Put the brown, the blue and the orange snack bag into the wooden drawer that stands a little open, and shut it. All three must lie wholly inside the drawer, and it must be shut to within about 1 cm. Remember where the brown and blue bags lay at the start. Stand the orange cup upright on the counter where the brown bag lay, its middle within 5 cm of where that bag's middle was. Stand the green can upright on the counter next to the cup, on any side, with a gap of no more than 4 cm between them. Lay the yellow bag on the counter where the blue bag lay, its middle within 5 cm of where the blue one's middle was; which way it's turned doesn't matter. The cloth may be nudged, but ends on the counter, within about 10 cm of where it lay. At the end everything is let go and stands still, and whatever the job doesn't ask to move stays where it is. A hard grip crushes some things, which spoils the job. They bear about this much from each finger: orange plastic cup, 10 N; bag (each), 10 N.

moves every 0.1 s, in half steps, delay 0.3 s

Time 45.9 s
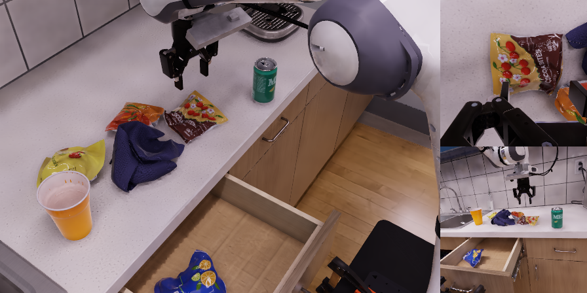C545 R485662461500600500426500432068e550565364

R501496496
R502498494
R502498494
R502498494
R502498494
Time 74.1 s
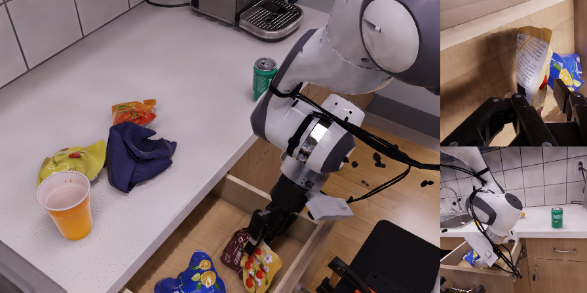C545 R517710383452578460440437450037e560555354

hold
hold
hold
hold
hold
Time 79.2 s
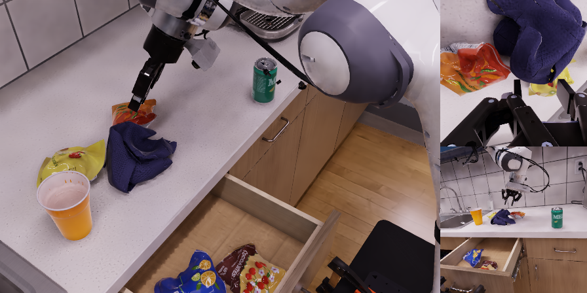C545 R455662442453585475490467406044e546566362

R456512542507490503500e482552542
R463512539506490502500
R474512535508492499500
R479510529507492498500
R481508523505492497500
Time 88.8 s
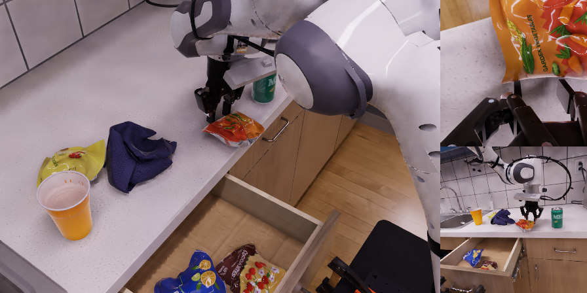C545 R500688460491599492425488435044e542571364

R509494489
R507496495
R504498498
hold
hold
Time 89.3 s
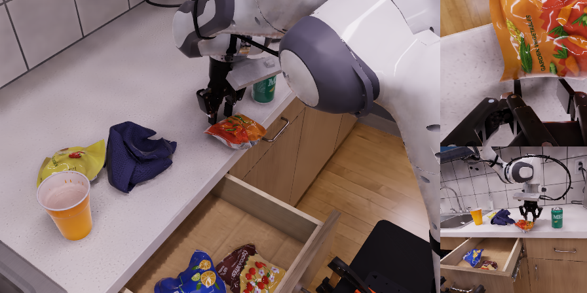C545 R501687458491599492426488434044e543569363

R499502504
R499502504
R499502504
R499502504
R499502504
R499502504
R499502504
R492470509499504507500
R486438517498506512500
R495416506495512522500
R506402489490516528500
R522414469487522538510
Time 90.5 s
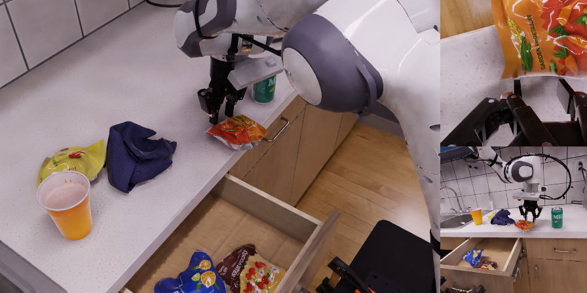C545 R501686458491599492426488434044e544568362

R534432455483526546510
R545450438483526550515
R552462429483526553507
R556464424484526554514
R554462423487526554508
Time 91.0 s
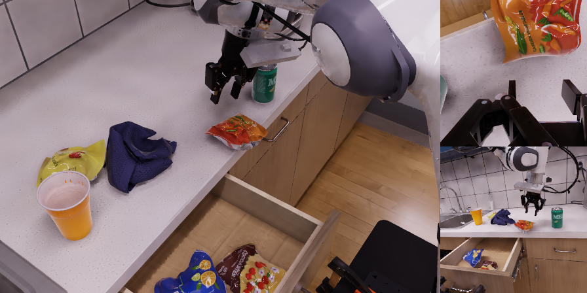C545 R504673460474596492422474443055e552562360

R552462426487526554514
R549462429490528554508
R544468436490528554514
R543470440489526555508
R539476449489526555506
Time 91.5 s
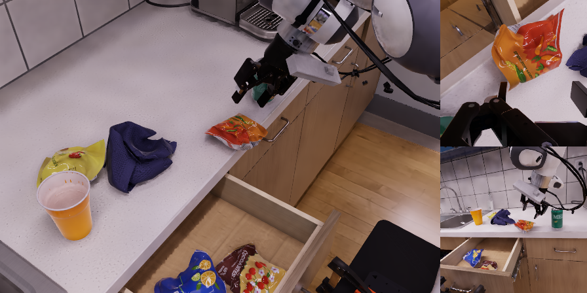C545 R516669451446584491425447460075e565554355

R536480459490528554500
R531488468492528555500
R527494476493528553500
R524502483493528553500
R525510495491530552500
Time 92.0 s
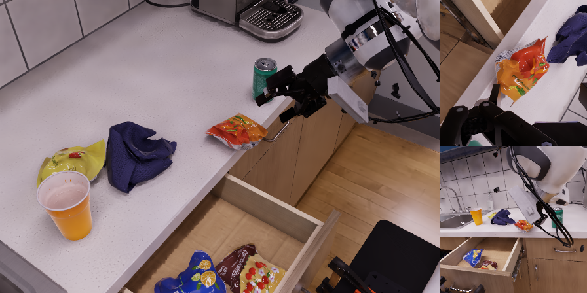C545 R525669442423564497439424477086e574551352

R523520500493530551500
R523526506493530551500
R522530510494528549500
R520532514495528545500
R512552517494526542500
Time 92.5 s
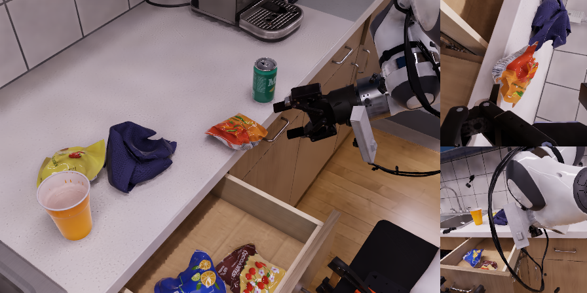C545 R530671437408537508462408492086e576554358

R502570520496526540500
R498560519498520532500
R474546525501512521500
R453524536503508513500
R437502546505504509500e487518516
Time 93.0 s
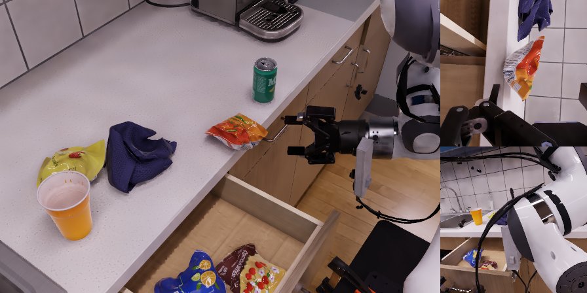C545 R533679436403515522486401503086e573563372

R432490546505504507500e488508506
R442490540505504504500
R464494535
R472494531
R475496531
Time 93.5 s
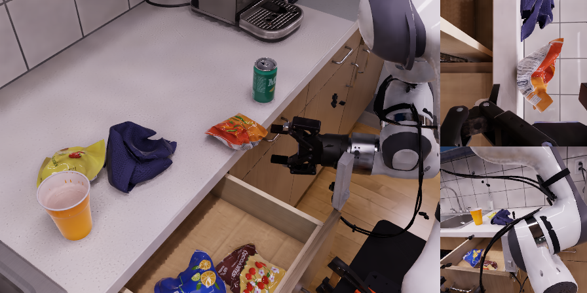C545 R525685438403508524492400503086e570570379

R475496531
R473496530
R475496528
R475496528
R475496528
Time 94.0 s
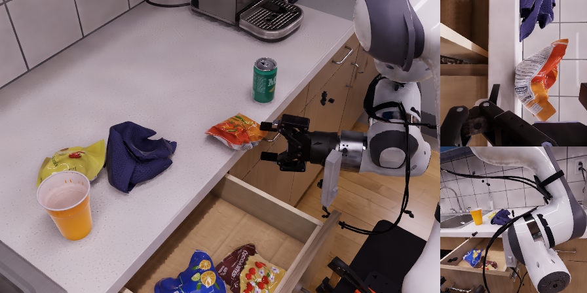C545 R520685439403508524493400502086e568570379

R480496528
R484496526
R490496525
R493496525
R494496523
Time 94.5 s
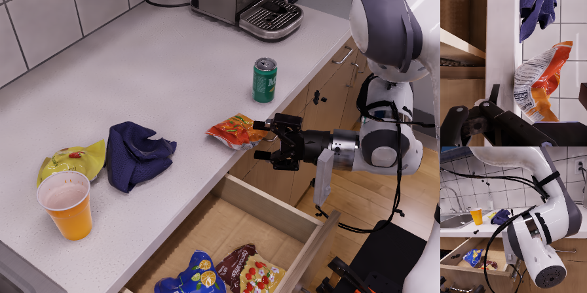C545 R516685440403508524492400501086e567570378

R494496523
R495496519
R497498513
R499500507
hold
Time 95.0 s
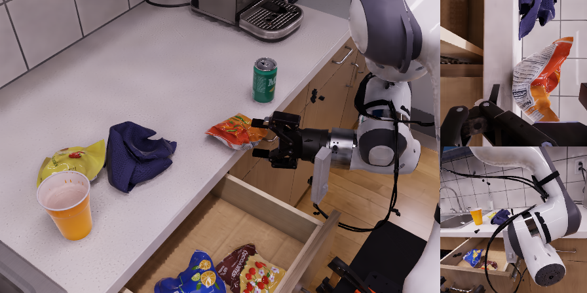C545 R516684442404507525493400502086e567570378

hold
hold
hold
hold
hold
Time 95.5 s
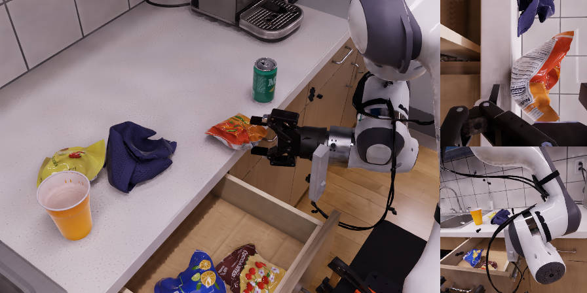C545 R515684443404507526493400503086e567570378

hold
R502498501500500500460
R500498500500500500460
R500498500500500500461
R498498499500500500471
R498498499500500500480
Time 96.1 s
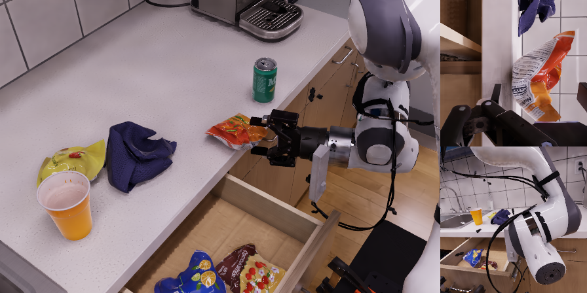C545 R515684443404507526493400503079e567570379

R500500500500500500490
R501500498
hold
hold
hold
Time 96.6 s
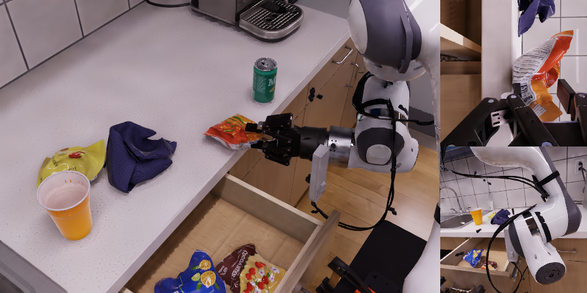C545 R515684443404507526493400503045e567570378

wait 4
R501488498
R501478498
R504458495
R507440495
R506444492
R507456488
R508472483
R508484483
R507488485
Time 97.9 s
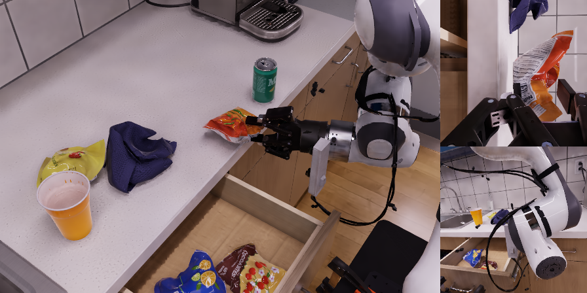C545 R515679445404507527494400502045e568567376

R506490489
R502490494
R498494496
R497498497
R496502499
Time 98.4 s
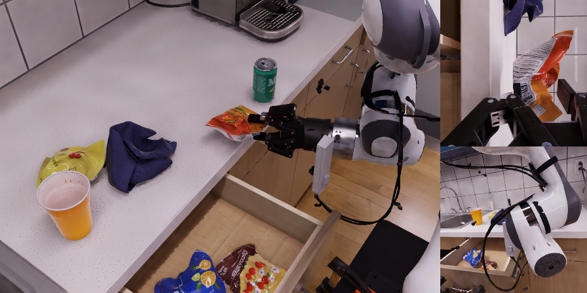C545 R516677443404507527493400503045e569565374

R497504500
hold
hold
hold
hold
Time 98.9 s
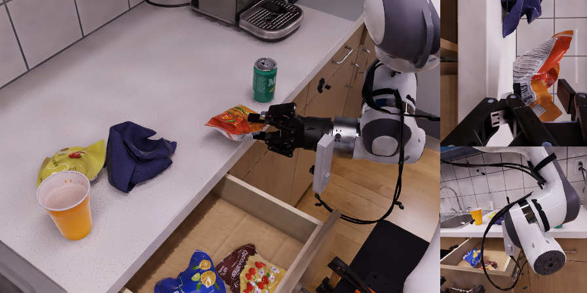C545 R516676442404507526493400503045e569564373

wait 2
R519502479499498494500
R538504456497496487500
R547502445499496486500
R553492432498498483500
R553486425499498482500
R546484427501496483500
R536490421500496477500
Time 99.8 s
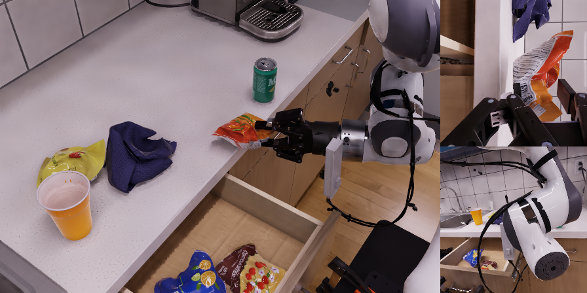C545 R521679438404514524487401505045e571562371

R525500415500494472500
R504512413499492463500
R485516413498490458500
R466522418497488453500
R454526424494488454500
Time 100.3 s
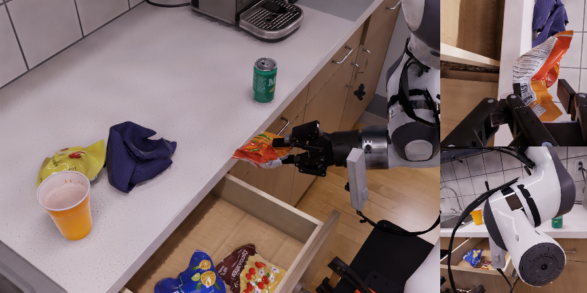C545 R530682425407529521471404507045e576555361

R445530425492488452500
R445536428492488452500
R448538434493488451500
R450540441495490452500
R452552461496494466500
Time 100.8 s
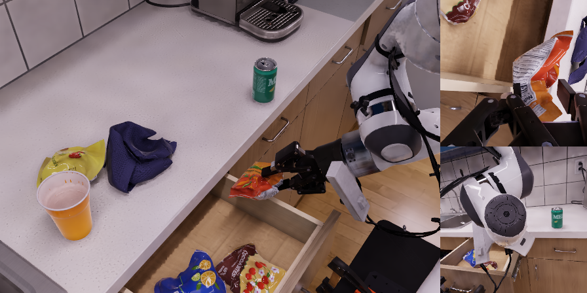C545 R525690412419558512443418508045e576549347

R449562477498498480500
R445572502499500492500
R442580517
R446574526
R444570524
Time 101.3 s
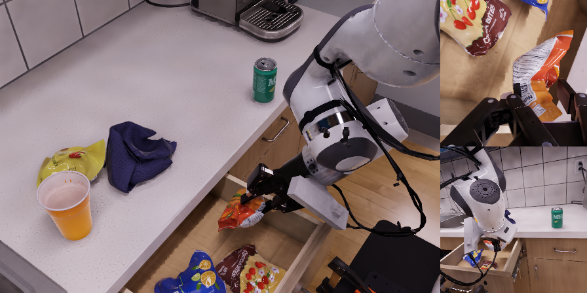C545 R515697402434575505425434507045e570549343

R447560521
R451552517
R456544513
R461538510
R467532506
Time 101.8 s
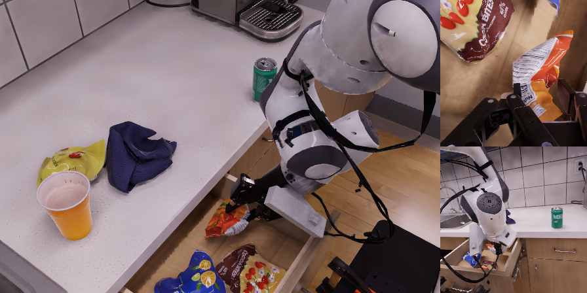C545 R508707404437577505423437508045e559554351

R469530506
R472528503
R472532500
R473534499
R475532495
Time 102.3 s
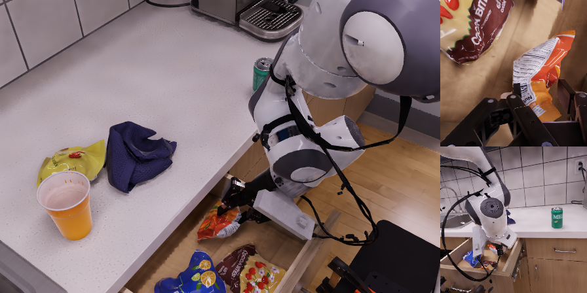C545 R504711406437577506423437508045e554557354

R481528495
R484526495
R485522493
R485520493
R486520491
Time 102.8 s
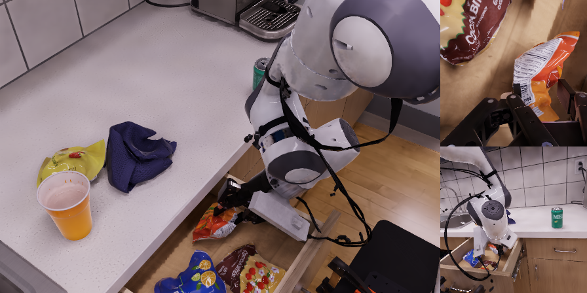C545 R502713407437577506423436508045e552559356

R488518493
R494516495
R498512499
R503508500
R503504500
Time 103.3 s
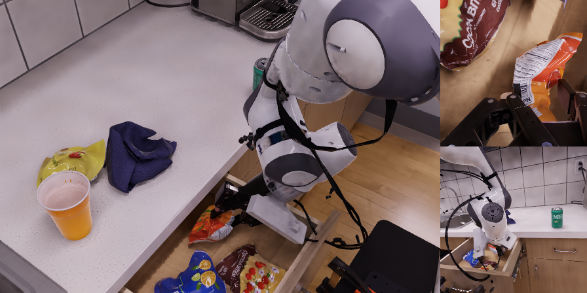C545 R500714406436576506424436507045e551560356

R504502498
hold
hold
hold
hold
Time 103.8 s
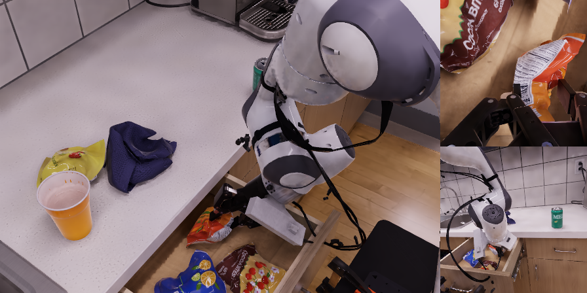C545 R500716406436577505424436506045e550561357

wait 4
R503502500500500500517
R503506500500500500517
R502510501500500500532
R496506505502502501523
R494494508502502501523
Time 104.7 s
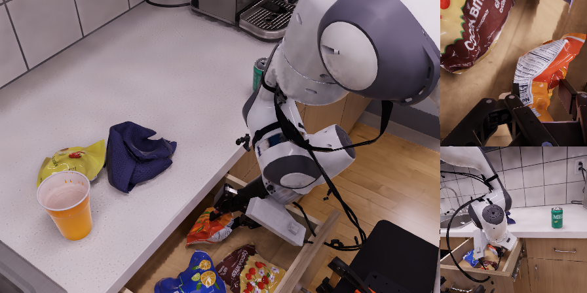C545 R500716405436577505423436507052e550561358

R494482511502502504514
R508456512502500504506
R525432510
R535392508
R537358505
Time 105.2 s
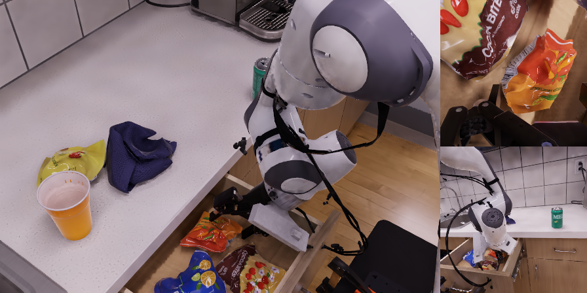C545 R502719404438578504422437507087e549562358

R541338494
R541332481501502506500
R548356467501486506485
R555384454501470506485
R567412446501458506473
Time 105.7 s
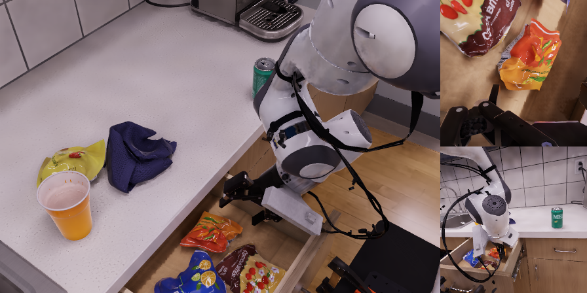C545 R508707406438578504422438505087e559555352

R572428440497452507483
R576438435495450506471
R577442434495450506478
R553450450498466506487
R552452449498466506482
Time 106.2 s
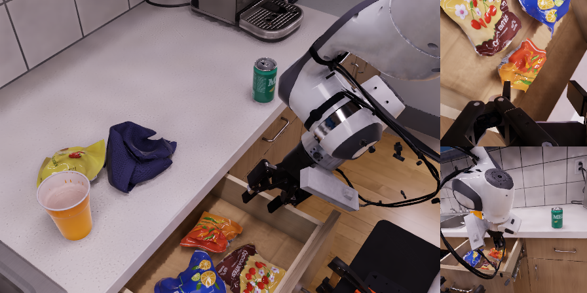C545 R520693399439579490423438486061e576547340

R555452444499460504485
R544458456499466504488
R552456458501464506483
R559456453501458506486
R567462449500452503475
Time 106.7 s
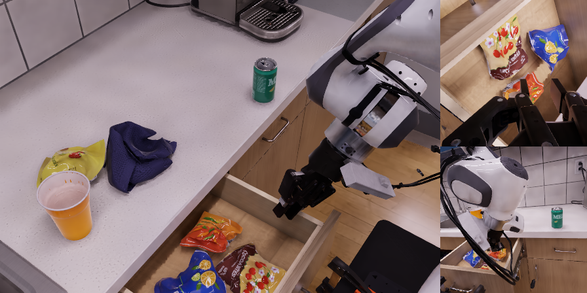C545 R532689390444578472429437467029e584546335

R569466450500450503485
R567488452502466504487
R568510454502480504495
R562520458500492503500
R549544465
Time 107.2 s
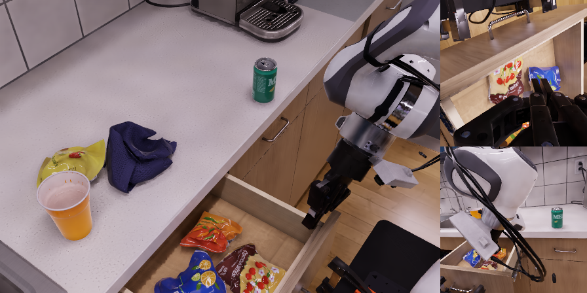C545 R543686381453577457441436450003e588545332

R534560476
R524570489
R514556496
R509552502
R502544510
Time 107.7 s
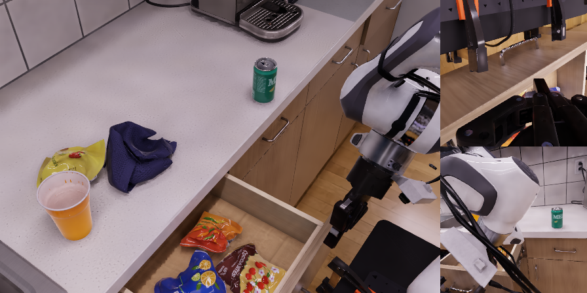C545 R552692374454576454446435446000e588546334

R497538516
R496534517
R496530517
R495524516
R495522516
